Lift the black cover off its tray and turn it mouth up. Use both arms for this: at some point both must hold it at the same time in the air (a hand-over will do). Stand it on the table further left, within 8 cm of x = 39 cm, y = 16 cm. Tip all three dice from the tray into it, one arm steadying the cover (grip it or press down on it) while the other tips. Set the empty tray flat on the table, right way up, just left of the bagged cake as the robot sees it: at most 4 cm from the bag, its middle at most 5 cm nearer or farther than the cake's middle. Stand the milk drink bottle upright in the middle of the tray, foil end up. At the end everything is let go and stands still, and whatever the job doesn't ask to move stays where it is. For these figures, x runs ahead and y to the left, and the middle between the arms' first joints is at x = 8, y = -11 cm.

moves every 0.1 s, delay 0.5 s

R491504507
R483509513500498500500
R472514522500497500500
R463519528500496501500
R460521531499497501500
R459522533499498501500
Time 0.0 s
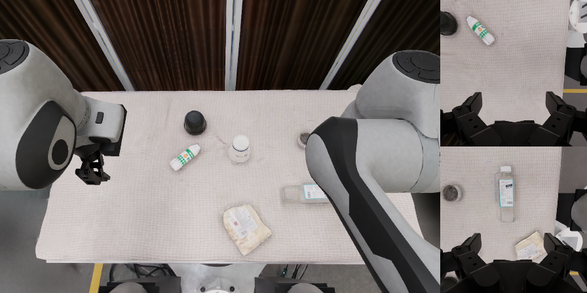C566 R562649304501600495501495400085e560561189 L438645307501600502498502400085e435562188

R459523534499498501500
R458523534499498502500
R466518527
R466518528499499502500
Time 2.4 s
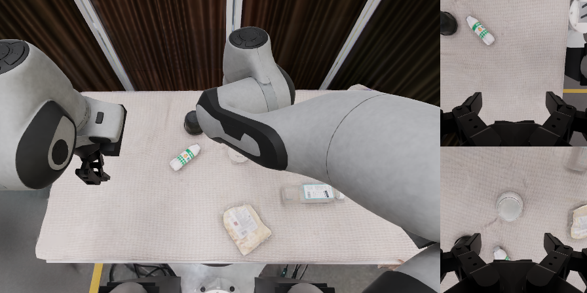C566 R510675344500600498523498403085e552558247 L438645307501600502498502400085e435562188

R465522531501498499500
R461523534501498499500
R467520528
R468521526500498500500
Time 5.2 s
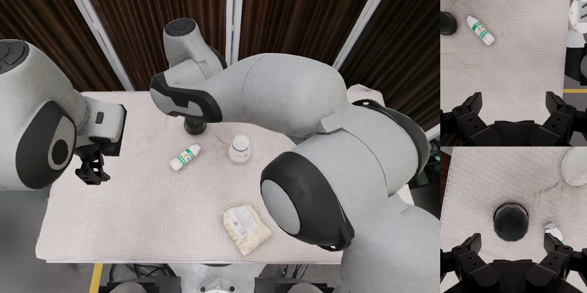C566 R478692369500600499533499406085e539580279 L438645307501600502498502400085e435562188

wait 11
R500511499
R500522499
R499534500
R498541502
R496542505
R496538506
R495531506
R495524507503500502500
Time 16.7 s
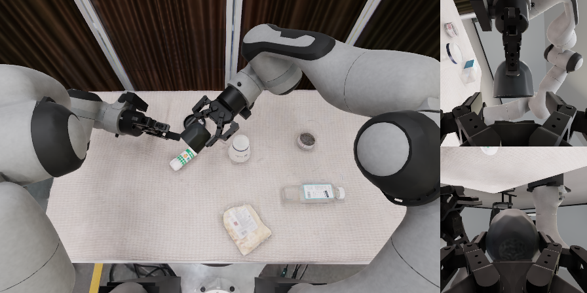C566 R484669334431526433570500428067e573587288 L470671337594487468480404482085e424587288

L513502494501498502500
L512503494501498502500
L513503494501498502500
L513504495501498502500
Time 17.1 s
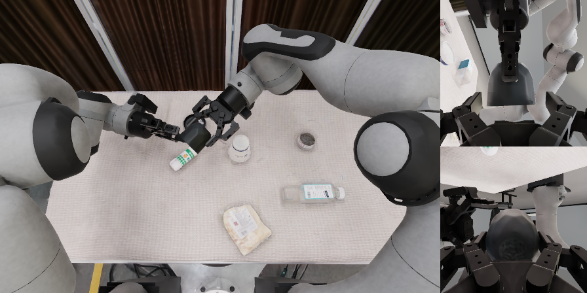C566 R484670334431526433570500428067e573587288 L478670335593485467479404483085e426585287

L512504495502498502500
L511504495502498502500
L509504496502498502500
L508504496502498502500
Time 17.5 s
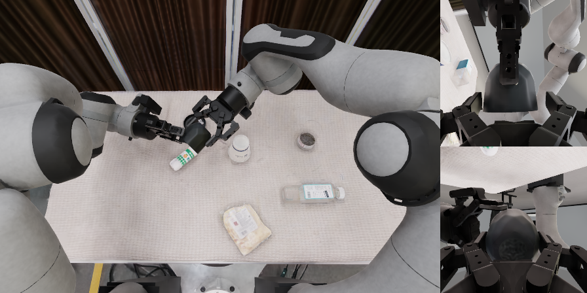C566 R484669334431526433570500428067e573587288 L481669333593486467479404484085e428584286

L506504497502498502500
L506504497502499502500
L505505498
L505505498502499502460
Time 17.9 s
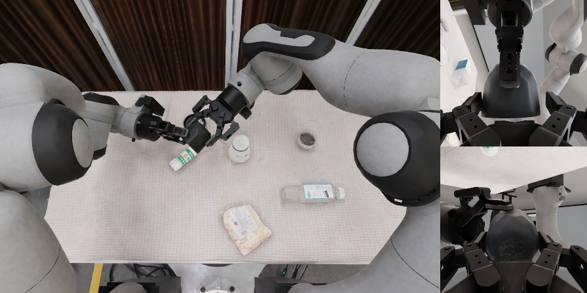C566 R484670334431526433570500428067e573587288 L483669333594486468480403484085e428583286

L505505498502499502460
L504504498502499502460
L504501497502499500460
L504500497502499500460
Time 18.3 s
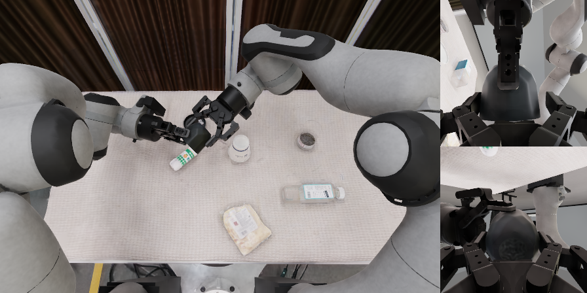C566 R484670334431526433570500428067e573587288 L484669332594486468480403484085e429582285

L504500497502499500460
L504500498502500500460
R499500502 L503500498
R499500502 L503499499
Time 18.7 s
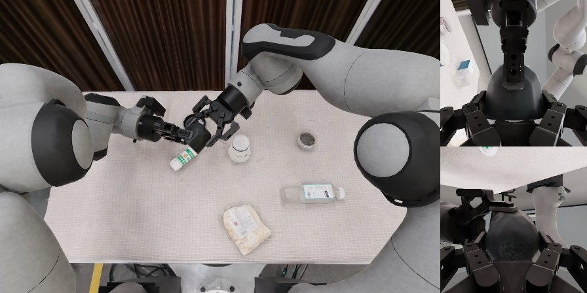C566 R484669334431527433570500428067e572587288 L484670332594487468481403483070e429582285

R499500502 L503500499
R499500502 L503500499
R499500502 L503500499
R499500502 L503500499
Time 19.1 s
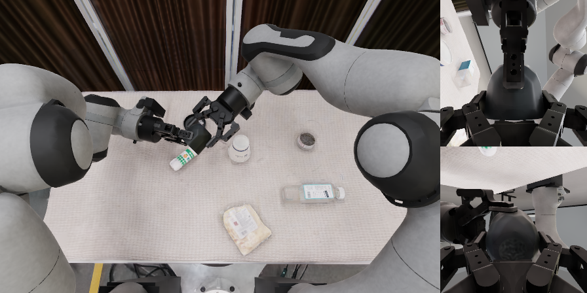C566 R484669334431527433570500429067e572586288 L484670332594488469482403483070e429582285

R499500502 L503500499
R499500502 L503500499
R499500502 L503500499
R499500502 L503500499
R499500502 L503500499
R499500502 L503500499
R499500502499500501518 L503500499
R499500502499500501518 L503500499
R499499502499500501518 L503500499
R499499502499500501512 L502500499
R508496511 L490504493
R516493519 L479507486
R517495526503501495500 L471511478493497501490
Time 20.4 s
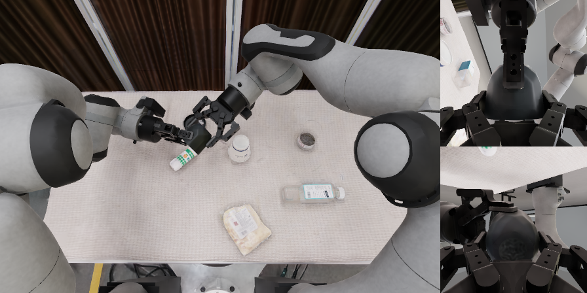C566 R484669334431527433570500429073e572586288 L485670332594488469481403482070e429582285

R516498530506501490500 L465514474488495502490
R507505525509500484500 L466513477481492503490
R497511519512500479500 L470510482477491504490
R488515514514501476500 L475508486474490505490
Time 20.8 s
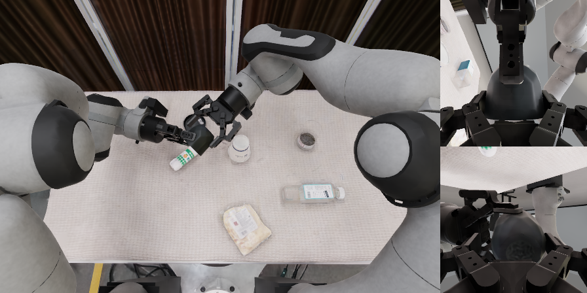C566 R485670334431527433570500428085e572586288 L486670331594488468481404481070e430581285

R484516510516501474500 L479506491473489505490
R485515509516501473500 L481505493472488505490
R489516507516501473500 L482505494472488505490
R492517507516502473500 L481506494472488505490
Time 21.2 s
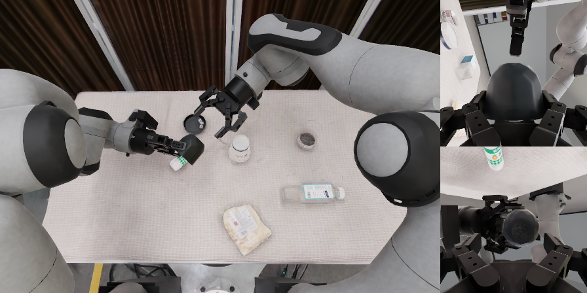C566 R488670343432539438566497425085e571585287 L477675324596486477484402493070e427581283

R494518507516502473500 L480506494472487505490
R495518507516502473500 L479506495471487505490
R495518508515502473500 L479505495471487504490
R494517509515503474500 L479505495472487504490
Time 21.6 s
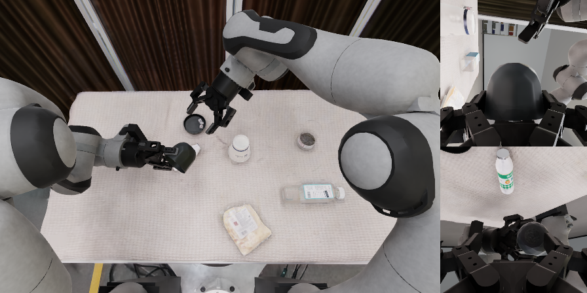C566 R482675347441560445564492423085e564582285 L473678321598487488488402513070e424579282

R493517510516503474500 L480505495472487504490
R493517510516503474500 L480505495472487504490
R492516511516503474500 L480505495472487504490
R492515512516503475500 L479504495472487504490
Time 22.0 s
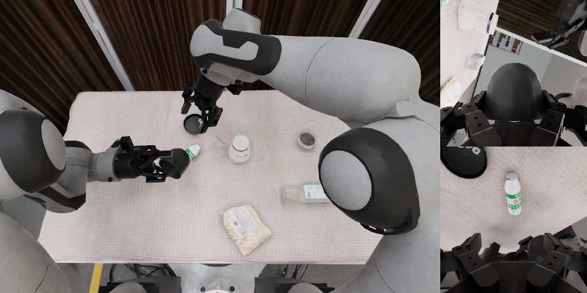C566 R477680350461582458558487420085e554578281 L468681318600492505491409540070e423576278

R491514515516503475500 L479504495472487503490
R490514518516503475500 L479504496472487503490
R488516520515503475500 L479504496473486503490
R486519521515503475500 L480504496473486504490
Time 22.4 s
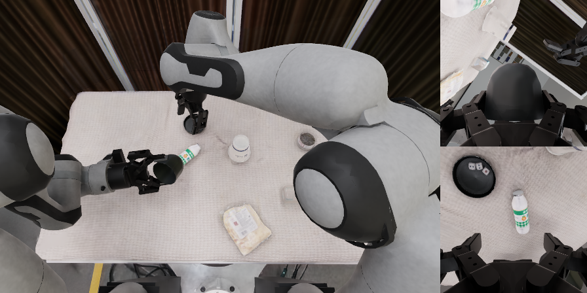C566 R474686352483595473552485416085e546577278 L464685315598501517490422562070e423572273

R487521520514504475500 L480503496473486504490
R487521521514504474500 L481503496473487503490
R488520522514504474500 L481502496473487503490
R487518523515504473500 L481503496473487503490
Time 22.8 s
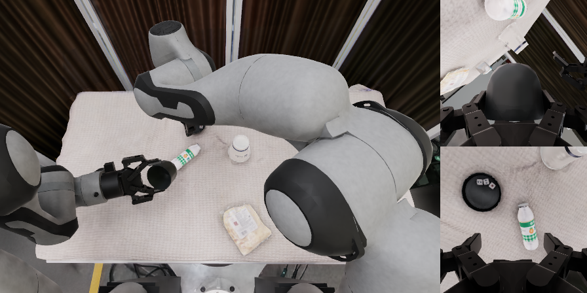C566 R470689355506599489546487412085e536579277 L459688313595512527485440579070e423567266

R487518524515505473500 L482504496474487503490
R487519524516505473500 L482503496474487503490
R488522524516505474500 L482504496474487503490
R494525522514504477500 L484511497478489503490
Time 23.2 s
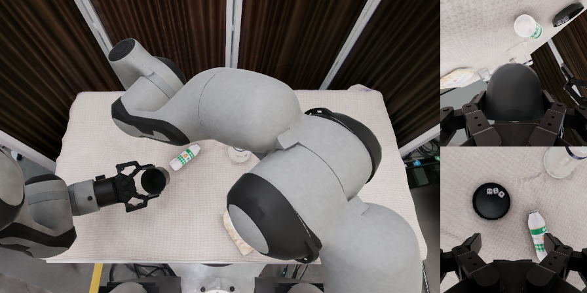C566 R466694357530595502540489409085e524586277 L454692310591525534477462590070e423563258

R499527520512503480500 L487516499483491502490
R504524519510503484500 L490520500488494501490
R506519517509503487500 L491521502490495500490
R505510515506502491500 L493517504493497500490
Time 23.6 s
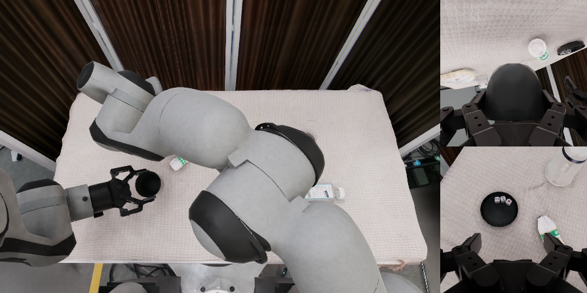C566 R462699360553584513535493407085e512599277 L449695307585539537467484593070e424560251

R505506512505502492500 L494517506494498499490
R505504510505502493500 L494516508496498499490
R505504508505502493500 L494516510497499499490
R505505507504501494500 L494516511
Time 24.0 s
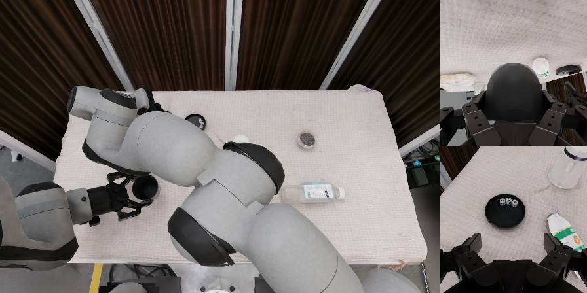C566 R462707363565573519532496405085e503613276 L447699305581546537461495592070e425559249

R505506506504501494500 L494516512
R506506506504501493500 L495516512
R506504506504501493500 L496515512
R505502506504501494500 L496512511
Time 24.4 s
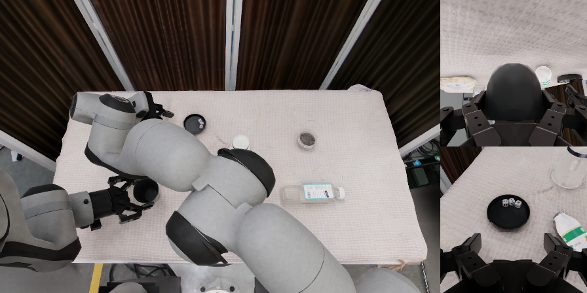C566 R463710365569570520531498405085e501620277 L447702304580547537459499591070e425560253

R504501506503501495500 L497509511
R504499505503501496500 L497506512
R504497505502501496500 L497504512
R504497505502500497500 L498503512
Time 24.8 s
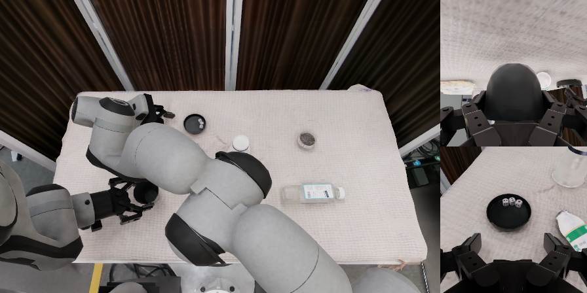C566 R463712365571568521530498405085e500623277 L446705304580548536459500591070e425561256

R504497505502500497500 L498503512
R503499504502500497500 L498504510
R502500502 L498504507
L499503503
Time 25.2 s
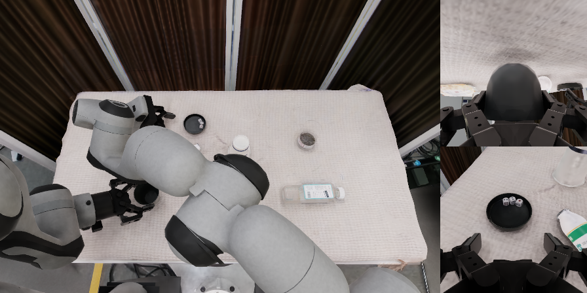C566 R463713365571567522530499405085e500625276 L446707303580549536459500591070e424562258

hold
hold
hold
L500498500
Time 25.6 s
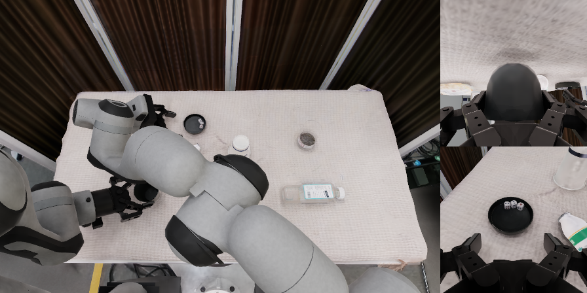C566 R464712366573564523530500405085e500626276 L446707306580547536459500591070e424563260

L500498500
L500498500
L500498499
L500498499
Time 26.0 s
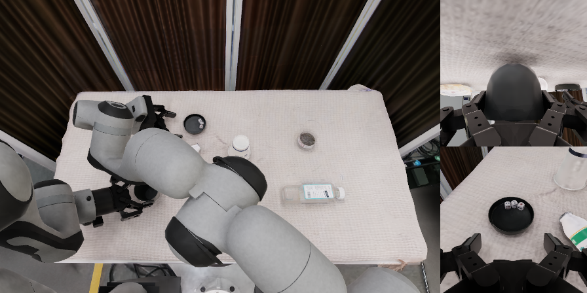C566 R464712366574564523530500405085e499628276 L446708307581547536460500591070e424565262

L500498499
L500498499
L500498499
L500498499
L500498499
L500498499
L500498499
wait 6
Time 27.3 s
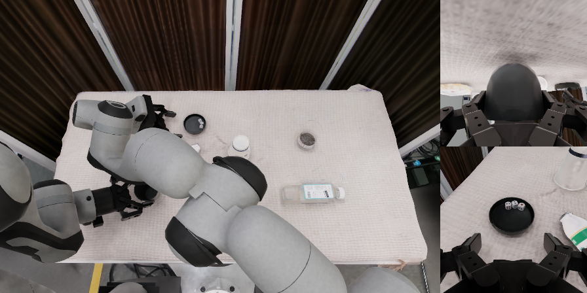C566 R464712366573564523530500405085e499628276 L446708307581547536459500591070e424564262

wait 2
R504505502 L499503500
R506511503 L499505500
R511515506 L499507500
R513517508 L500509500
R515514510 L500511500
R517509511 L500513500
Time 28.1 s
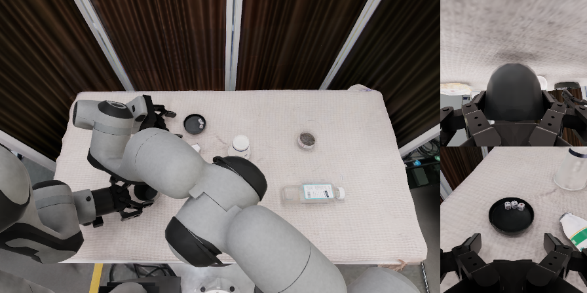C566 R464712366574564523530500405085e499628277 L446707307581547536459500591070e424564261

R519504511 L500515500
R518501510 L500515500
R513499508 L500514501
R511499507 L500512502
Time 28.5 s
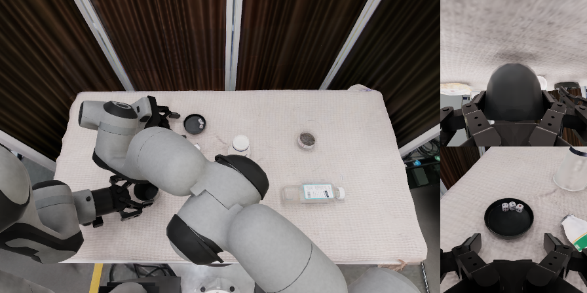C566 R469716367574563521529498404085e500627278 L446707307581547536459500591070e424564262

R509500506 L500510504
R508501506 L500508505
R506502506 L500508505
R506502506 L501507504
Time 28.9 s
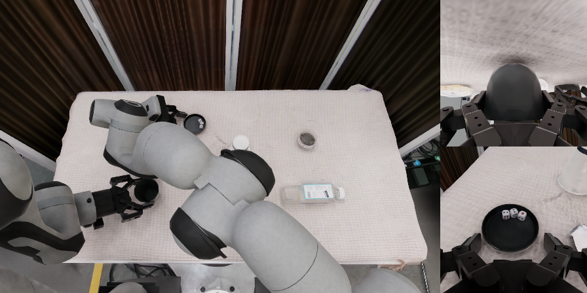C566 R475717369574563521528498404085e502624279 L445709306580547537458500591070e424565263

R505502506 L500506502
R505501507 L499506501
R504501507 L499506500
R502501506 L499506500
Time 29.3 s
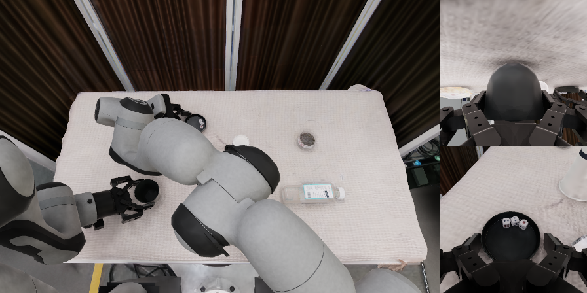C566 R478717370575563521528498404085e504621280 L445710306580547536459500591070e424566264

R500501506 L499506500
R498501506 L499506500
R498502506 L499506499
R497502506502498501460 L499506499
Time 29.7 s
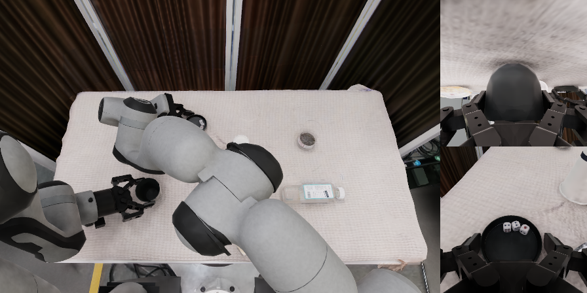C566 R480717370575563521528498404085e504619280 L446710307581546536459500591070e423566265

R497502506502498501460 L499506499
R498502505501498501460 L499506499
R499502503501499501460 L499506499
R499502502500499501460 L499506499
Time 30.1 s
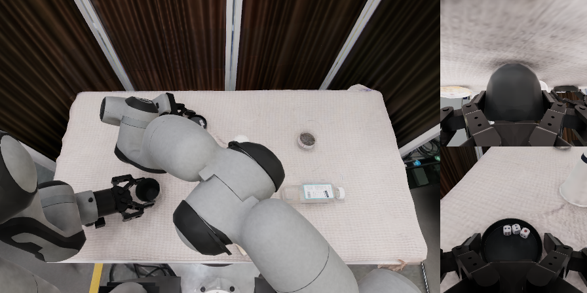C566 R481717370575563520528498404085e505618280 L446710307581546536459500591070e423566266

R499502501500500500460 L499506499
R499502500 L499506499
R499502500 L499506499
R499502500 L499506499
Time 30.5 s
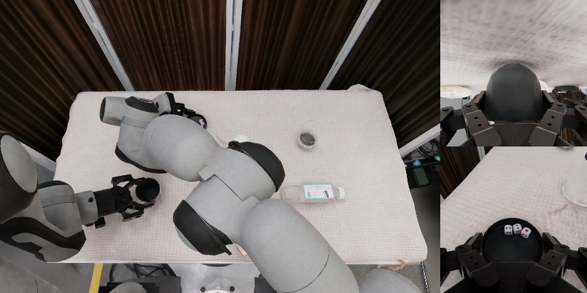C566 R480717372574564522529499404079e505618280 L446710307581546536459500591070e423566266

R499502500 L499506499
R499502500 L499506499
R499502500 L499506499
R499502500 L499506499
R499502500 L499506499
R499502500 L499506499
R499502500 L499506499
R499502500 L499506499
R499502500 L499506499
R499502500 L499506499
R499491500 L499506499
R500479500 L499506499
R499466498 L499506499
R499453496500501500490 L499506499
R499446484499505501490 L499506499
R499443470499509501490 L499506499
R499453455498513501490 L499506499
R499464445498516501490 L499506499
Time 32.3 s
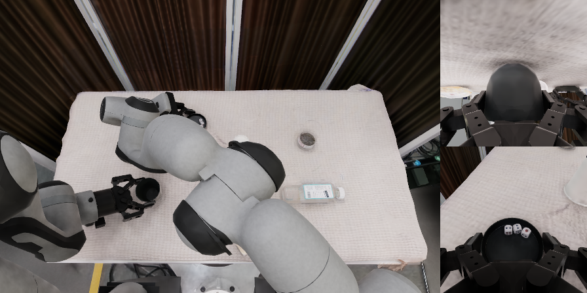C566 R480716372573564523530500405079e505617280 L446710307581546536459500591070e423566266

R499474439498517501490 L499506499
R501482451498513501490 L499506499
R502482452499514501490 L499506499
R503481450499515501490 L499506499
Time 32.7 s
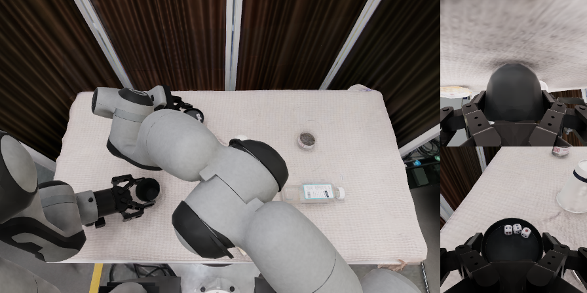C566 R478704369574565519524502403079e505612278 L446710307581546536459500591070e423566266

R502478445499517502490 L498506499
R502478453498514502490 L499506499
R500477451499514502490 L499506499
R500477448499516502490 L499506499
